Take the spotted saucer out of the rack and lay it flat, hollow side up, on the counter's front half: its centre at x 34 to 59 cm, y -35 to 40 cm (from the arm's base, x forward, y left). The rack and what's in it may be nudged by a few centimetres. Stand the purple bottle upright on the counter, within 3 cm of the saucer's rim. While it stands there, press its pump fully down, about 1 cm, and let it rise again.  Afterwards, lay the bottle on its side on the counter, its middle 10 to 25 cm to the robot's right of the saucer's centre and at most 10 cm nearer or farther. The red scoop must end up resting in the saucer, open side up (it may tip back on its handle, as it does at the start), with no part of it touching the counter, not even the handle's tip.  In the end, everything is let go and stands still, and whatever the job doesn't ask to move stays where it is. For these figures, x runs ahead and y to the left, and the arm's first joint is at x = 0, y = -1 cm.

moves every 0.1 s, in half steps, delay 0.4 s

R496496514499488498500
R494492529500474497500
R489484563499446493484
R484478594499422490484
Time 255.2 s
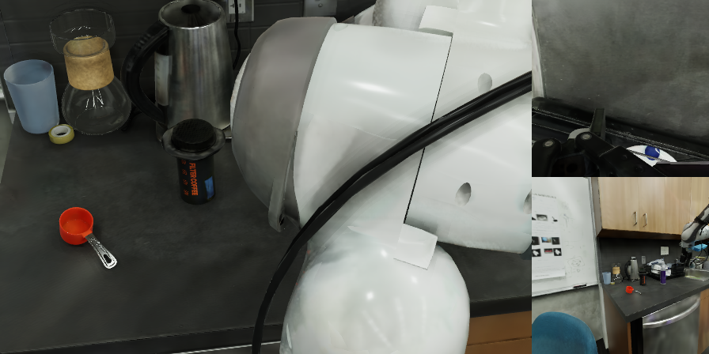C541 R560665449516597518404519480089e523558331

R481474618498404489475
R480474632497394487486
R482474638498390486476
R483474639498388486485
R484474636497392484477
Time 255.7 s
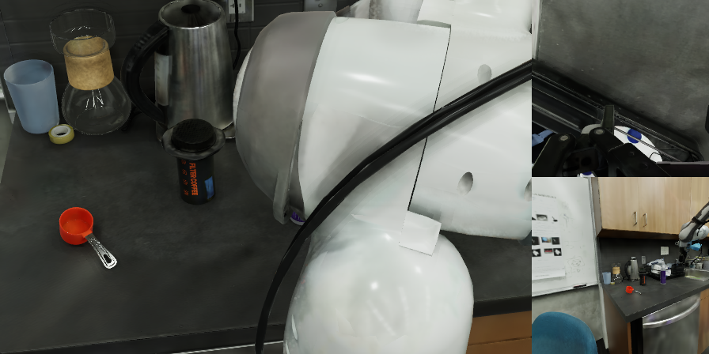C541 R556663456514597522414523454074e523558334

R485474632495394486484
R488480608495414488485
R491484587496432490491
R496492556498458494500
R496496532497476497500
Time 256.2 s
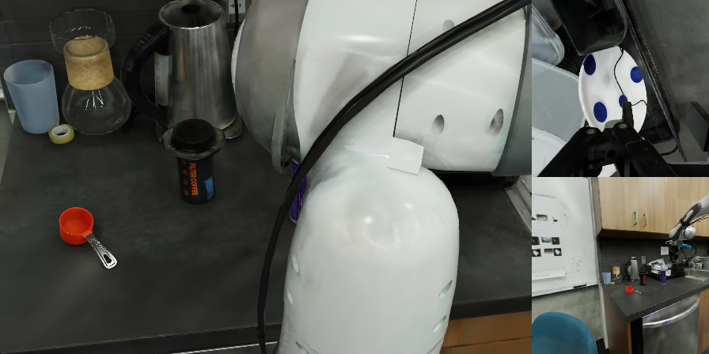C541 R551657479505596529466528411046e522560349

R498496515497488500500
R497496505497492503500
R495496504498494504500
R497496503
R500496503
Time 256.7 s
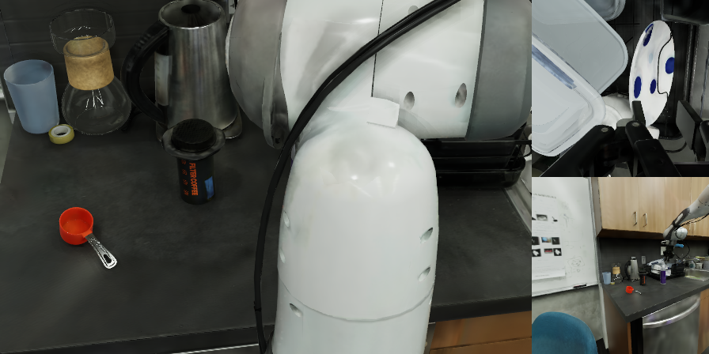C541 R550655491502596528499529404033e521563361

hold
hold
hold
hold
hold
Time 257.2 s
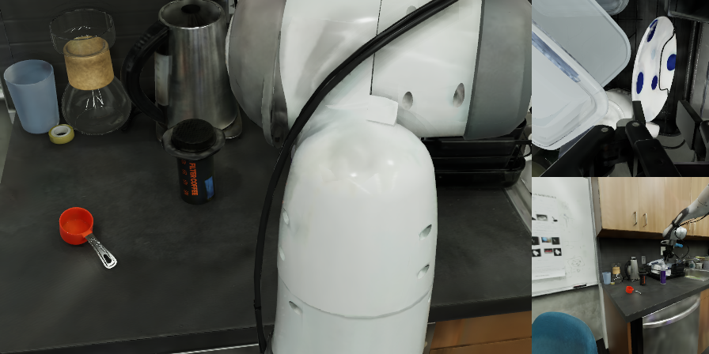C541 R550654492500596528502528404033e521564362

hold
hold
hold
hold
hold
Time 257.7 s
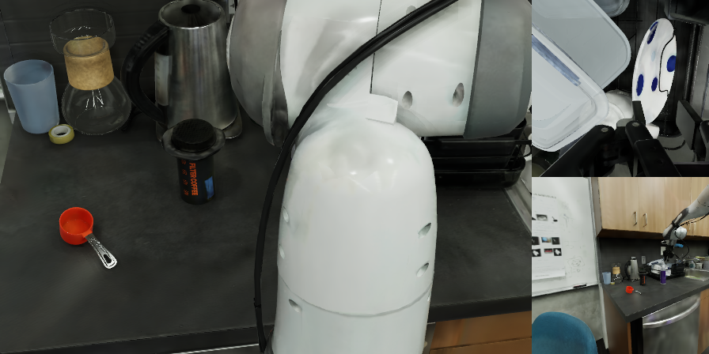C541 R550655492499596528502528404033e521564362

R498508504
R498518510
R500538521
R502556536
R506562540
R507564539
R506558534
R507552529
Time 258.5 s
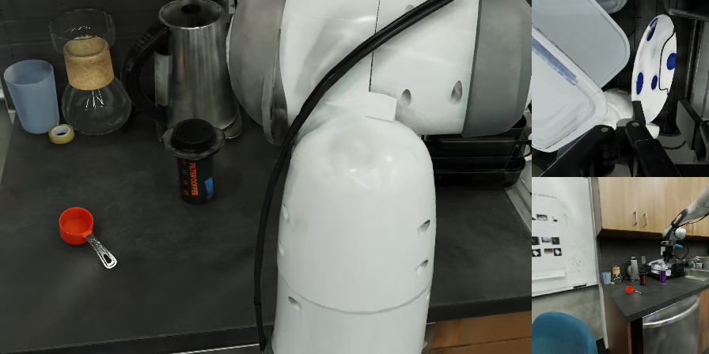C541 R549657492498596527501527404033e521565364

R505538524
R504526520
R504512517
R503504513
R504500510
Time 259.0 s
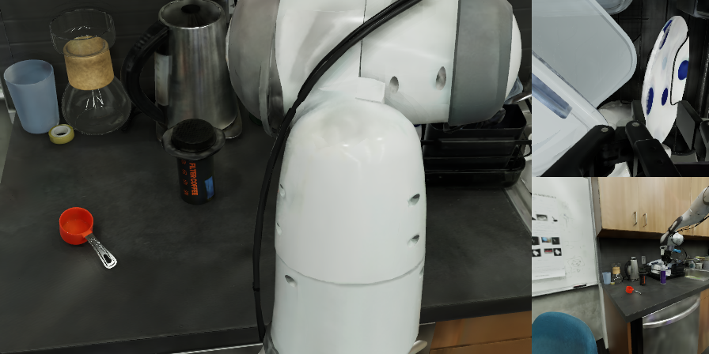C541 R549669497498597526501526403033e520568371

R502500509
R502500509503498497466
R502498509503498497466
R502498506503500497469
R503498503502500499480
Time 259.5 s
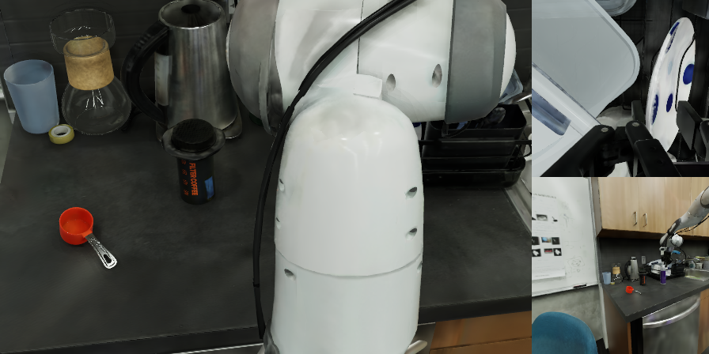C541 R550671498499597526501526403033e520570373

R503498500502500499490
R502498499500500500494
R502486499502500499494
R502476499503500500494
R501444492507500499494
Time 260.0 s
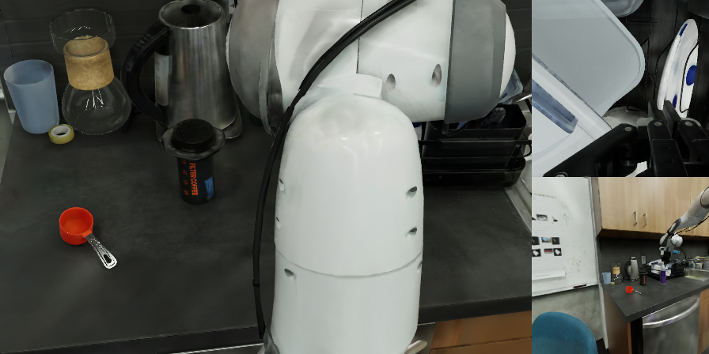C541 R550671499499596527502527404006e520570373

R501412486510500499494
R501370470517500498494
R500340455523500499494
R500342423518506503495
R500358394511512509500
R505410344490526519500
R509458304475536529500
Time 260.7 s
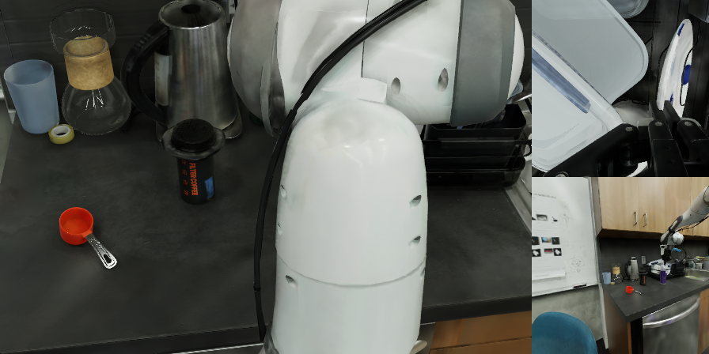C541 R550662499499595531502531405005e521567369

R512490283465544536496
R512502277461546537496
R496514294459548538496
R480520313458550540496
R449538353457554542496
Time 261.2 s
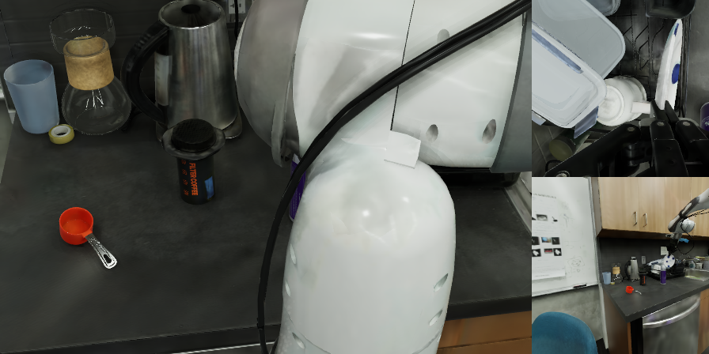C541 R552641481493594532488531406003e523560348

R424554386456556547496
R399574424453560549496
R384588450448560550496
R378598466446562550496
R375602476444562551496
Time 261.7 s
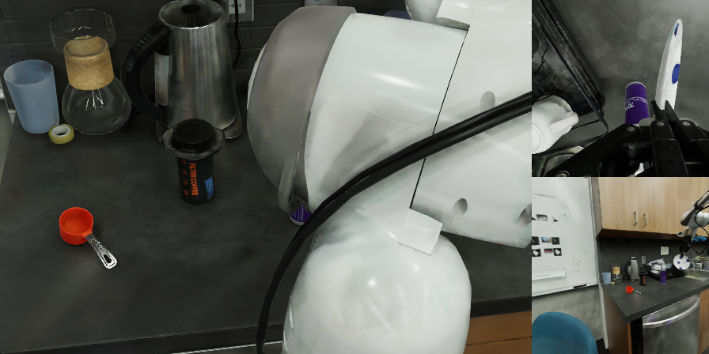C541 R551644450475596512457500410003e525558333

R374602480443560550496
R374600480441560551496
R374596480441560551496
R374592480441560551496
R381590479444556549496
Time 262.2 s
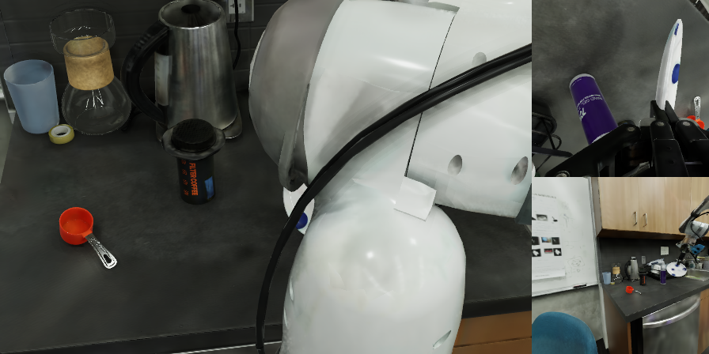C541 R529661444446584500435458437003e525559340

R384588479446552547496
R411580480458540537496
R435574480466528527496
R461566483478516517496
R480560486485508510496
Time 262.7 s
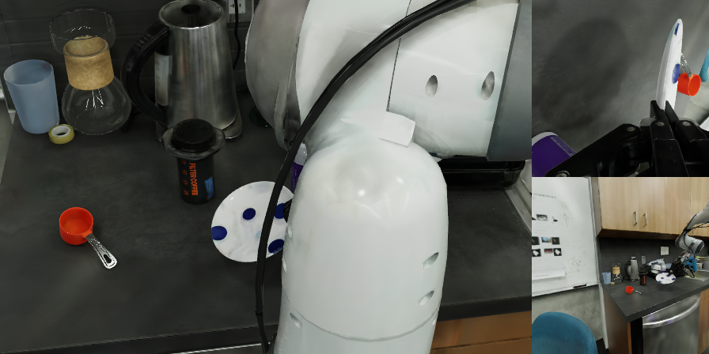C541 R507680443421562502439423480003e524562357

R487542488492502507496
R492526491494500505496
R493514495
R495506497
R495502497
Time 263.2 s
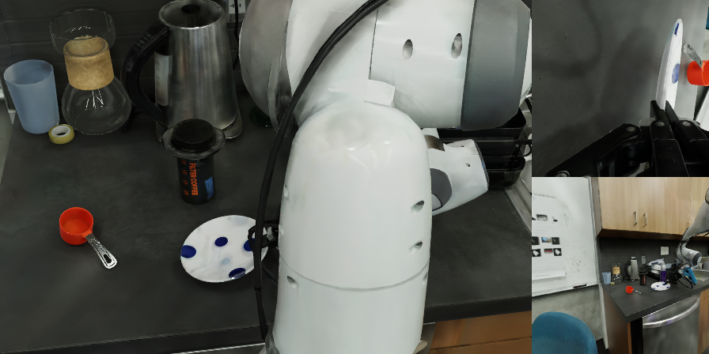C541 R497696442415552506448414501003e523568370

R495502494
R496502493
R496502493
R496502490
R496502490
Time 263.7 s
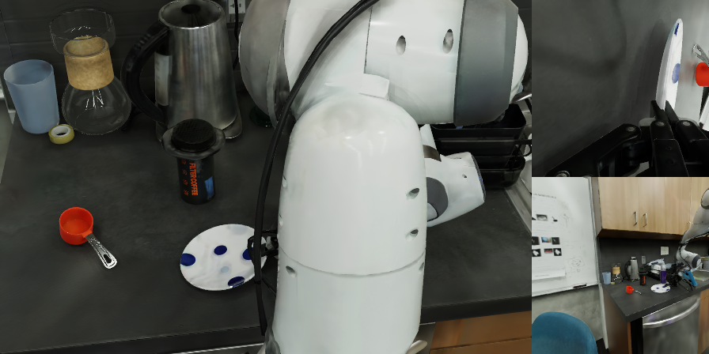C541 R497700442414551506449414502003e523570374

R498502491
R499500493
R500500494
R502500496
R502500496
R502500496
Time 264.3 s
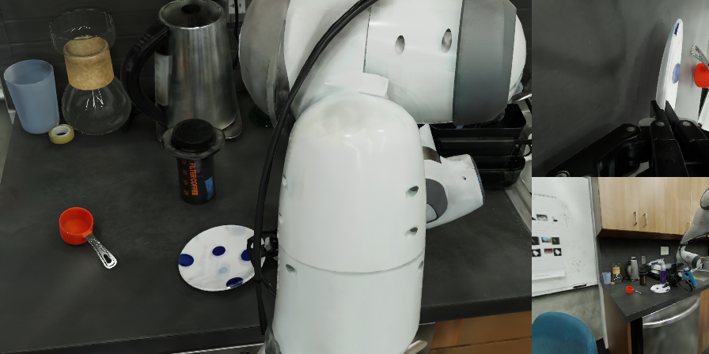C541 R496700441413550505450413502003e522570374

R502500496
R502500496
R502500496
R502500496
R502500496
R502500496
R502500496502500499514
R502498496502500499512
R500498497502500499511
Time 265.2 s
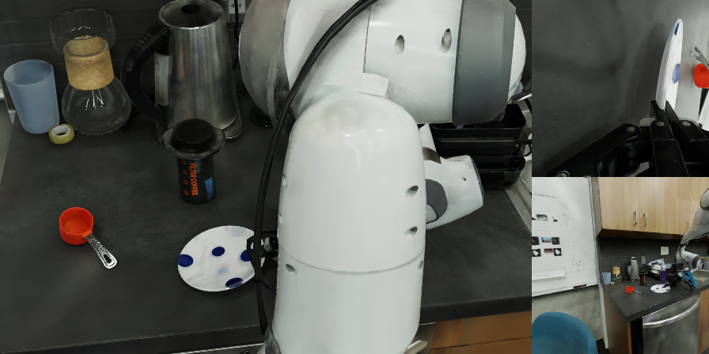C541 R496700441413550505451413503003e523570374

hold
R503496503
R508496503
R520496501
R531496502
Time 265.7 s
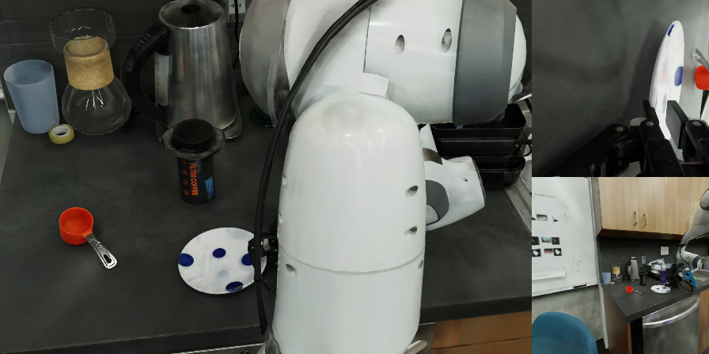C541 R497701440413550504450413504016e523570374

R532474504
R531452505
R522418510507500499500
R515392514510502494500
R517394522523504480500
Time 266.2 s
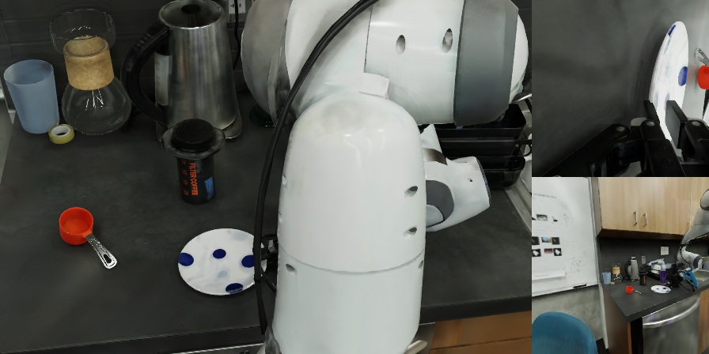C541 R499701440414551505449414504015e523570374

R521408524536506468500
R525430523547508456506
R523444520553508451506
R520452517557506447521
R520454517559504446517
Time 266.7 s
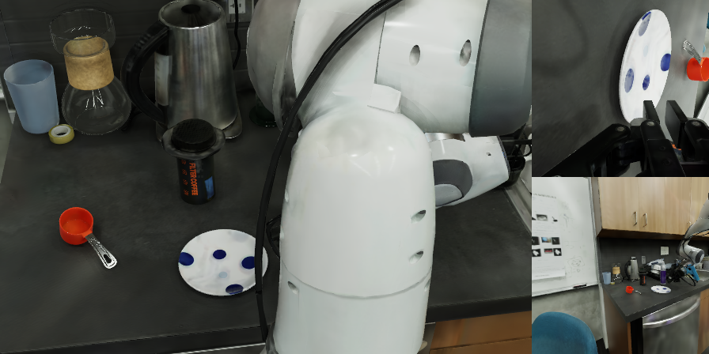C541 R505690443417556508444417498015e524565364

R523454520559504446532
R524456521557506447522
R524458519556504451528
R524462516551504452518
R523468514545502458523
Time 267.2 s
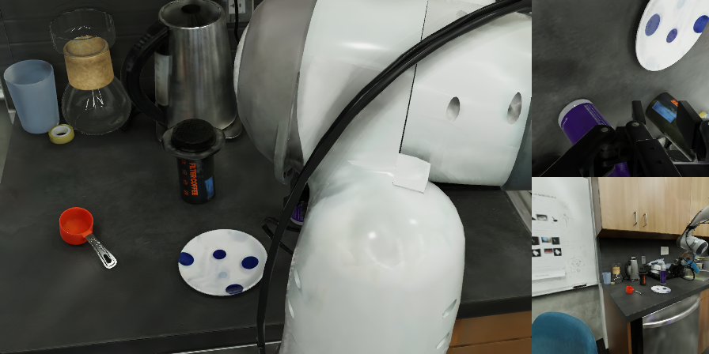C541 R512682450440573532420444478037e523559343

R522472513538502461518
R518476511532500467515
R515478511528500471507
R511480512523500477508
R508480515518500481500
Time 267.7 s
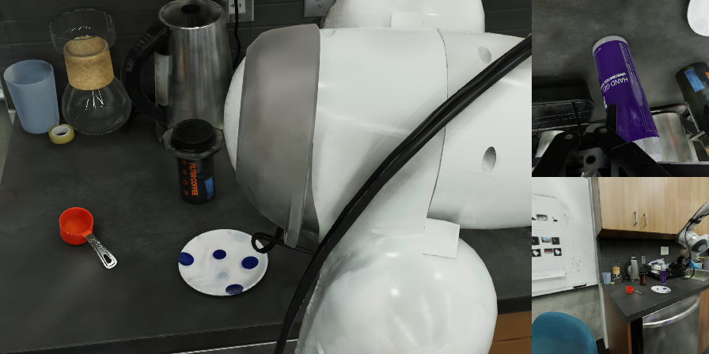C541 R517675455464573559407479469075e522558332

R506482516512500487500
R505484514508500491500
R503486513505500493500
R505488512505502496500
R504490510
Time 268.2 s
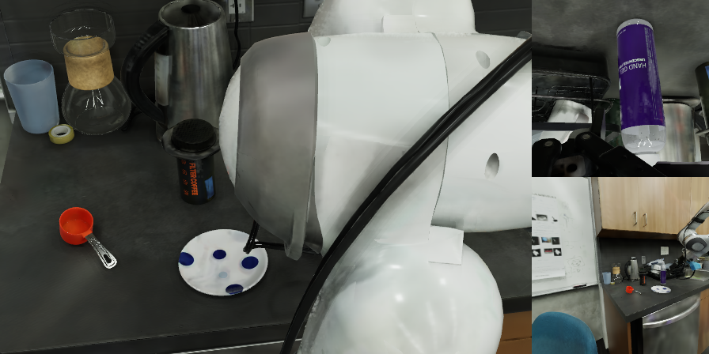C541 R519674455474568568405496468089e522558331

R504490510
R502492509
R502494506
R501498504
hold
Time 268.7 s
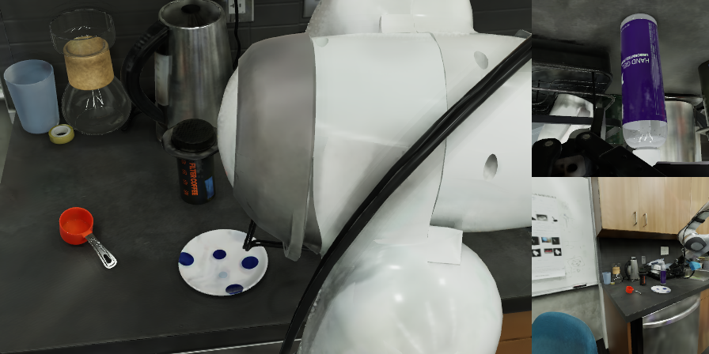C541 R519673456475567570405499468089e522558331

hold
hold
hold
hold
hold
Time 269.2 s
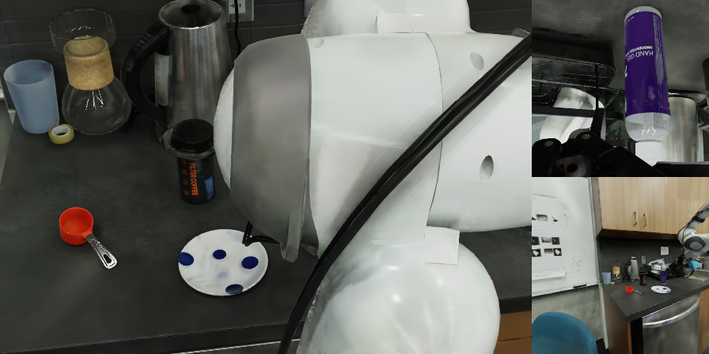C541 R520672457477567571405500469089e521558331

hold
R498510507
R498514515
R493530535
R489544552
R483558565
R481568572
R484560564500498500495
R488550556500498500495
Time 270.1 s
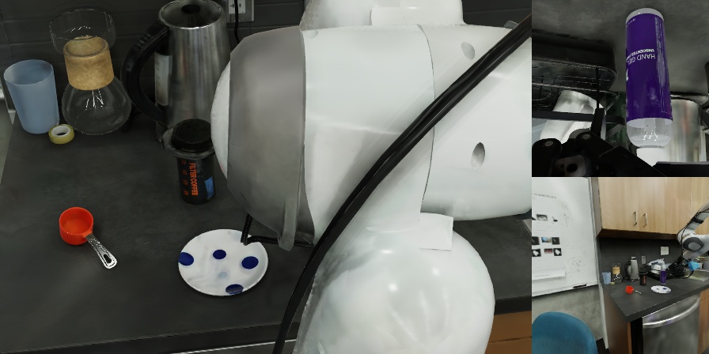C541 R519674458477567571405500469089e520558335

R493532541500498500494
R495516531
R497504521
R498498513
R498496507
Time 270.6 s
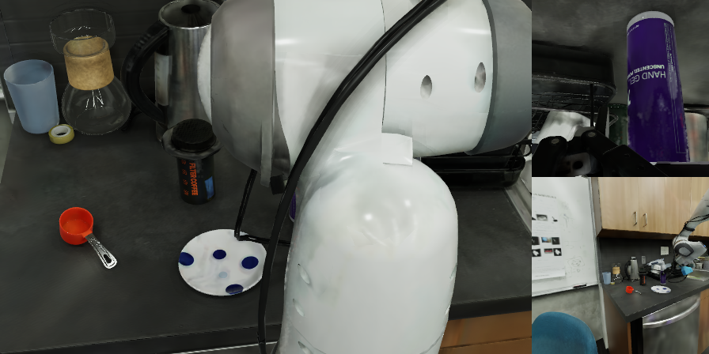C541 R516684468477568570405500469084e517560350

R498494504
R498494504
R495494504
R497496503504498502460
R498496501501498502460
